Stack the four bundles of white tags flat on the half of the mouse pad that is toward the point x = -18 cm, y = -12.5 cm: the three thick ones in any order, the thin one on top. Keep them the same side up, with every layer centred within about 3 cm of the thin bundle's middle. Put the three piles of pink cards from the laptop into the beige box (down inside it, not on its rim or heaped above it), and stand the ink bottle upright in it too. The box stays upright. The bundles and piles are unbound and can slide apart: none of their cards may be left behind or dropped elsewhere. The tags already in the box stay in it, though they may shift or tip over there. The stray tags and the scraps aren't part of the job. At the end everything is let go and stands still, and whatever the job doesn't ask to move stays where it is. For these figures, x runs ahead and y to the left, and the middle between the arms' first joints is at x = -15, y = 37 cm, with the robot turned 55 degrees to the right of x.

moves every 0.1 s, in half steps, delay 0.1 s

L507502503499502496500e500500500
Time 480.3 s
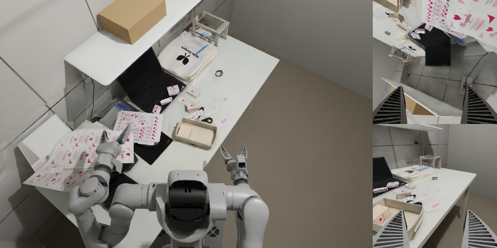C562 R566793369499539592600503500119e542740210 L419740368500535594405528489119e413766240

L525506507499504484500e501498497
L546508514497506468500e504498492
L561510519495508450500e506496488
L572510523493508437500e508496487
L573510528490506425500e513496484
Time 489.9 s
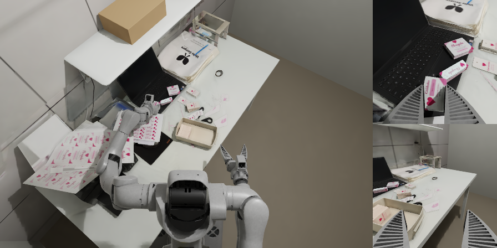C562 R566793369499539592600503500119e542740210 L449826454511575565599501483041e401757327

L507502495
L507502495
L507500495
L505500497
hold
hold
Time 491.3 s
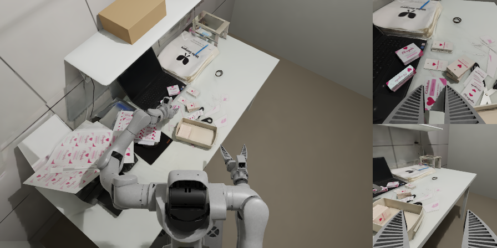C562 R566793369499539592600503500119e542740210 L495819437537574556584500446041e403753334

L687462338501562502490e513464540
L632478353499552503490e510470532
L572486407499532503490e508480522
L526492463501512502490e504490509
L504496495
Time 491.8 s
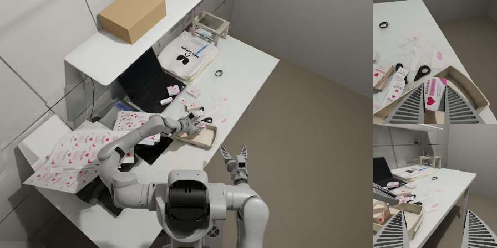C562 R566793369499539592600503500119e542740210 L524814408553575539559500419041e406748341

hold
hold
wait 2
L501512502
L503522501
L501530502
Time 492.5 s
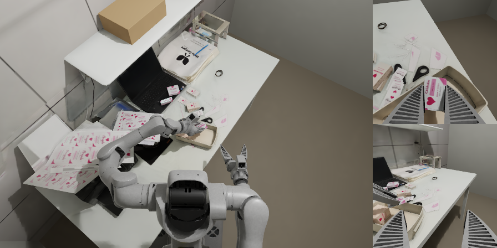C562 R566793369499539592600503500119e542740210 L524815408553575539559501419041e406747341

L501532502e499492506
L501526502e498488508
L497518509
L497524507
L498530504
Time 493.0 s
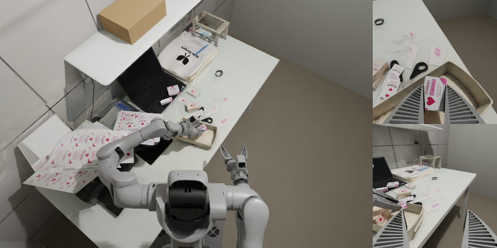C562 R566793369499539592600503500119e542740210 L525822408553575539559501419041e406747341

L498532501
L498526501
L498528501
L499530503
L498534501
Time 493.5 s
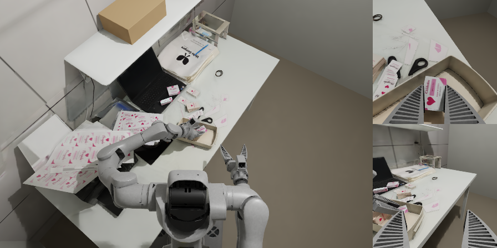C562 R566793369499539592600503500119e542740210 L525829408553575539559501419041e406749341

L500532500
L500526500
L500526500
L501528502
L500524500
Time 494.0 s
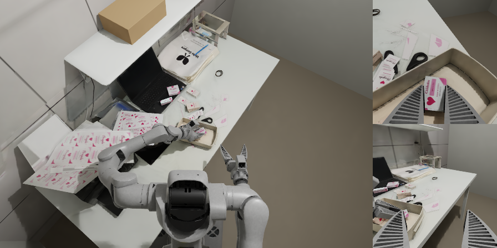C562 R566793369499539592600503500119e542740210 L525836408553575539559501419041e407751340

L500518500
L500512500
L500510500
L501506502
L500506500
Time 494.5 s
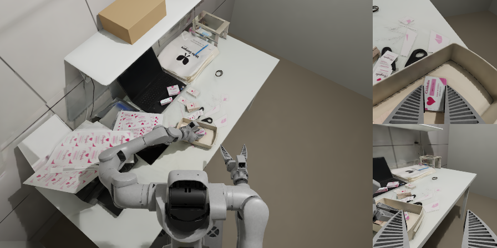C562 R566793369499539592600503500119e542740210 L525838408553575539559501419041e408751340

L500504500500500500514
L500504500500500500513
L498502501500500500511
hold
hold
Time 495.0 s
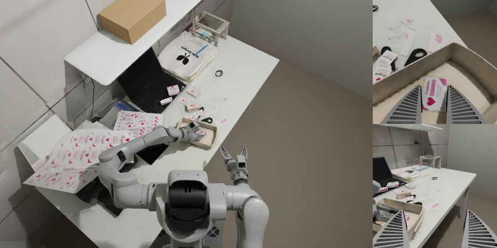C562 R566793369499539592600503500119e542740210 L525838408553575539559500419051e408752340

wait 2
L501492502
L501482502
L500474500
L501468497
L499468498
L499470498
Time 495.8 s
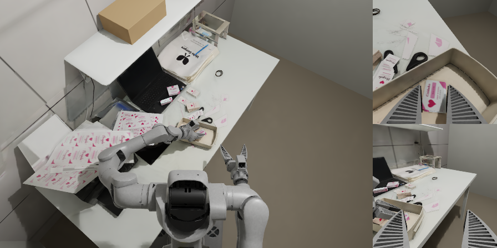C562 R566793369499539592600503500119e542740210 L525833408553575539559500419051e407750340

L500470500
L500468500
L499466498
L501468497
L499470498499502503540
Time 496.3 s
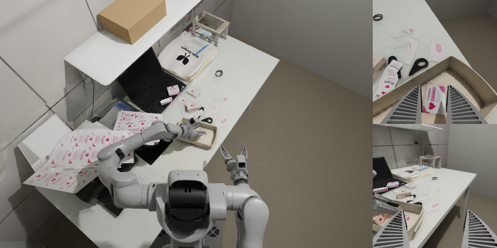C562 R566793369499539592600503500119e542740210 L525826408553575539559500419051e406748341

L500470500499502503540
L503466501500500500540
L503468498502500499524
L502480496500502500514
L499492496e496490505
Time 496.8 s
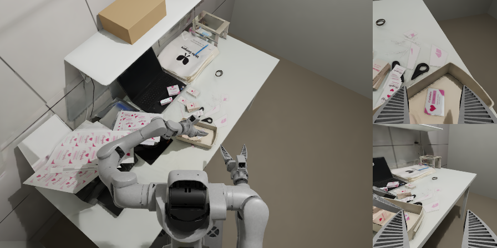C562 R566793369499539592600503500119e542740210 L525819408553575539559501419109e406747342

hold
hold
hold
hold
hold
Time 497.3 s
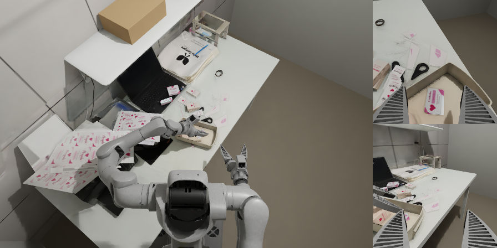C562 R566793369499539592600503500119e542740210 L525819408553575539558500419110e406746342

hold
hold
L500500514502496499500e503502501
L495498552503486498500e511504505
L484496603505474494500e520506511
L472492646508462490500e529506517
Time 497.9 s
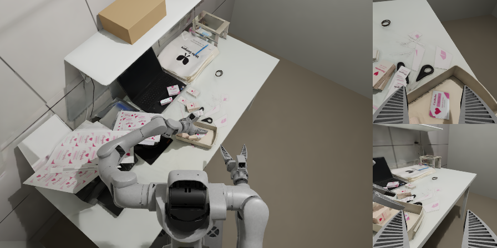C562 R566793369499539592600503500119e542740210 L524819417551574544565500424110e408746344

L450492678509450492500e536504521
L428494688510444493500e544504525
L412500679509440492500e549504525
L392508664508440494500e549502525
L383514636505442497500e549500522
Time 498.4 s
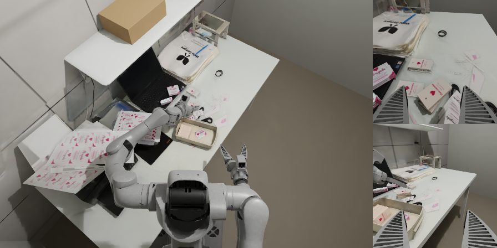C562 R566793369499539592600503500119e542740210 L506819457530567568591501459110e416747348

L382518608503446498500e545500520
L397520576502454499500e540500516
L417518549500466500500e532498512
L452510528500480500500e520498508
L481502511501492502500e509498503
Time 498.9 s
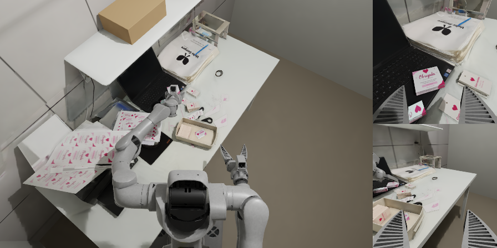C562 R566793369499539592600503500119e542740210 L481824478502566575600501497110e425747352

L496498505
hold
hold
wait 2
L499502513502498499500
L499506523
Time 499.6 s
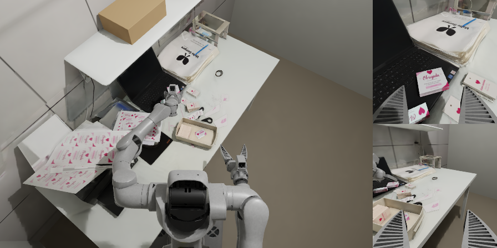C562 R566793369499539592600503500119e542740210 L480824479500566575600501500110e427746353

L500506529
L502504530500498500500
L501502523
L504510517
L502520513500498500500
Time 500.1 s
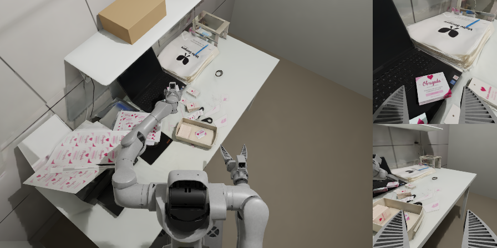C562 R566793369499539592600503500119e542740210 L479826485499565576600501501110e433744356

L502524513
L503524515
L502522513500498500500
L503522508
L505524504
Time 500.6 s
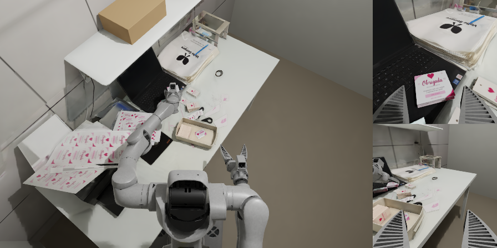C562 R566793369499539592600503500119e542740210 L479832488497566575600501503110e440742358

L503522501
L501516502
L501512502
L503508501
L503506501
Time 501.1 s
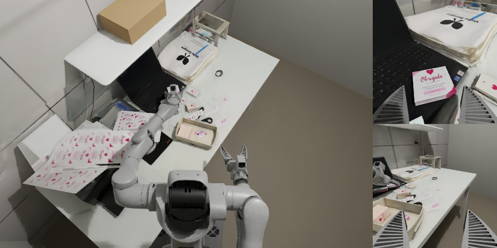C562 R566793369499539592600503500119e542740210 L479837488497566575600501503110e445741358

L503504501
L501504502
L503502501500500500460
L503500501500500500460
L500498500500500500466
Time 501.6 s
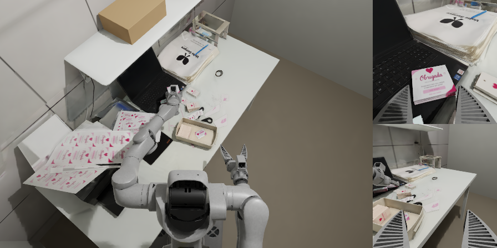C562 R566793369499539592600503500119e542740210 L479838488497566575600501503087e447741358

L500500500500500500477
L500500500500500500477
L500502500500500500477
hold
hold
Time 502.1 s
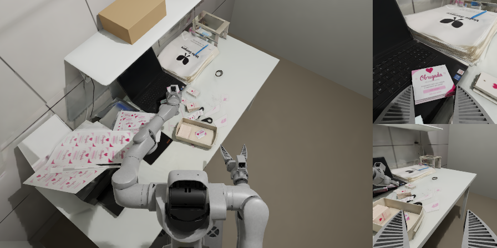C562 R566793369499539592600503500119e542740210 L479838488497566575600501504082e446741358

L500490500
L500480500
L499476498
L498478497
L498476497
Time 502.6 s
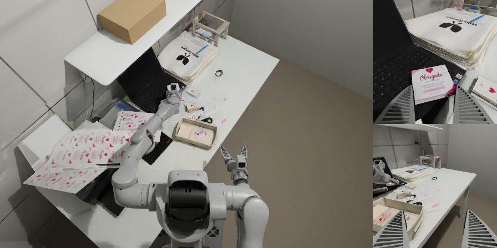C562 R566793369499539592600503500119e542740210 L480833489497565576600501503082e443741358

L498486497
L499486496
L499480496
L501474497
L499486498
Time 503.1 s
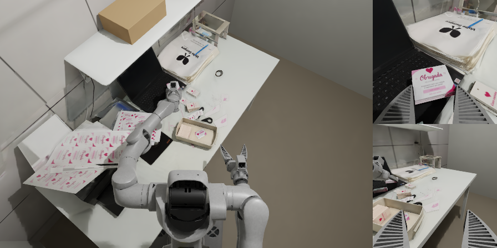C562 R566793369499539592600503500119e542740210 L480828489497565576600501503082e439741358

L499496498
hold
hold
hold
hold
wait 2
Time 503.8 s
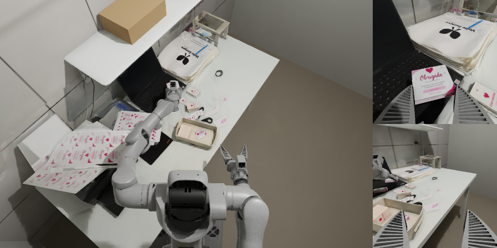C562 R566793369499539592600503500119e542740210 L479827489497565576600501503082e438741358

L503498498e497500499
L511494495500504500490e492502498
L524490489502508499490e485504496
L535488481501512497490e475508493
L544484472501514497490e472510490
L552482459500518500490e466510489
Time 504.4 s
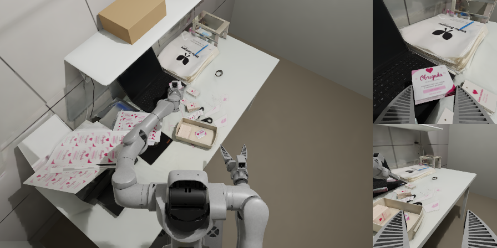C562 R566793369499539592600503500119e542740210 L487823485504565576600499496082e433742357

L561482444500522500490e461510486
L566484430498524501490e457510483
L568486415498526501490e456510482
L571490398497528502490e452508480
L568492383497530502490e450506476
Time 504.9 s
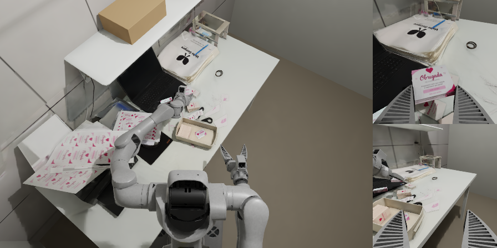C562 R566793369499539592600503500119e542740210 L502818469518566573597499477081e424744353

L564494371495532503490e450506476
L556498359496532505490e450504474
L552502353495532506490e453502474
L545504350493532505490e456500475
L535502357495530503490e460500474
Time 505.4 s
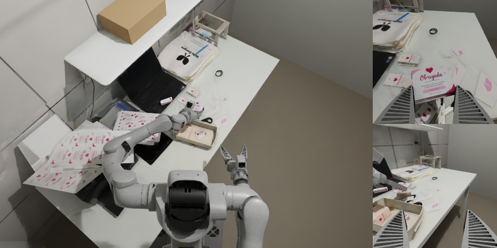C562 R566793369499539592600503500119e542740210 L519816432537569562586500449081e412745347

L525502364496526505490e464500476
L518502378496522505490e472498480
L515502398495518503490e477498484
L508502424497514502490e482498488
L503504454498508501490e490500492
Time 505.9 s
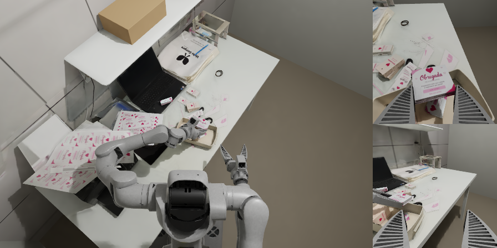C562 R566793369499539592600503500119e542740210 L524816407545572553576501435081e405744343

L501504480e495500496
L500504493
hold
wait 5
L500512500497496502490
L501524502495492503490
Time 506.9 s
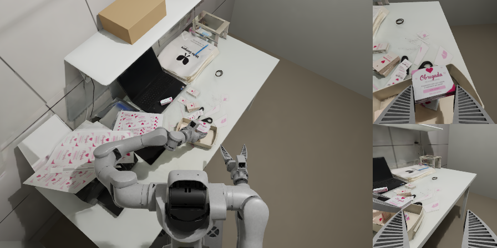C562 R566793369499539592600503500119e542740210 L524817402545573551575501433081e405744342

L502530503493490505490
L501528502493490505490
L501528502495492503490
L501530502495492503490
L501532502493490505490
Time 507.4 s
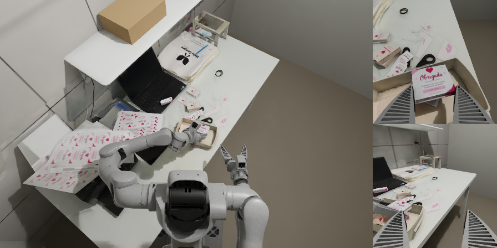C562 R566793369499539592600503500119e542740210 L523823403538577551579501439081e410748344

L503530501493490505490
L503522501497494502490
L503524501e507498507
L499528503e503496505
L496512512
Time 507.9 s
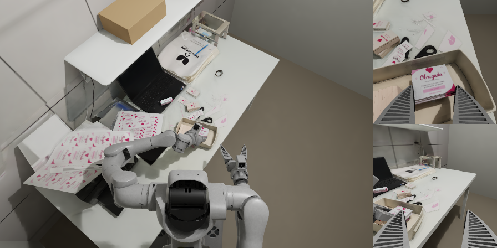C562 R566793369499539592600503500119e542740210 L524831401534580549582500443081e414750345

L497508509
L497510507
L499510506
L498506504
L501504504
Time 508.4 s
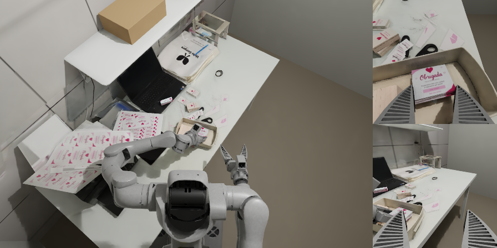C562 R566793369499539592600503500119e542740210 L524833402534580550582500443081e414750345

L501504504
L501502504500500500514
L499500503500500500513
L499500503500500500512
hold
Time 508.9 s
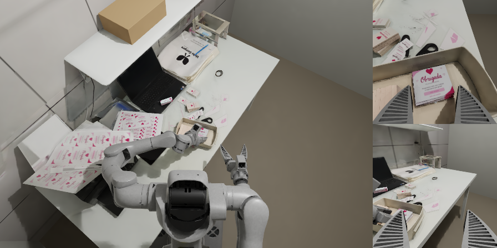C562 R566793369499539592600503500119e542740210 L523834402534580550583500444091e414750345

hold
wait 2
L501490502
L501482502
L500474500502500499500
L502468499503500498500
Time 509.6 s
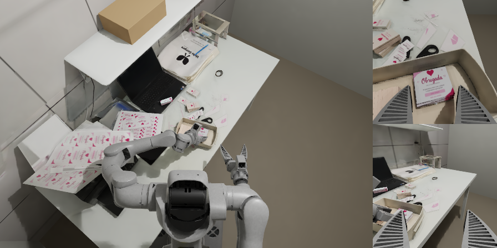C562 R566793369499539592600503500119e542740210 L524832403534580550583500444092e414749345

L499468498506500498500e489482505
L499468498506500498500e487480506
L498466504505498497500
L499474503
L498476501503500498526
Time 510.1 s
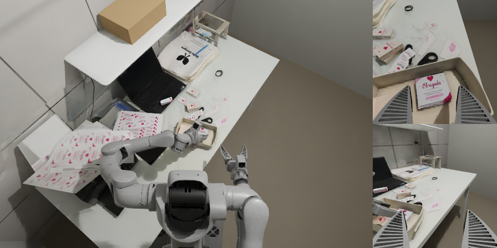C562 R566793369499539592600503500119e542740210 L524824403535577553583501444092e411746346

L499472498505500497526
L498468501505500497514
L498468501505500497500e487476506
L498468501505500497500
L498472504
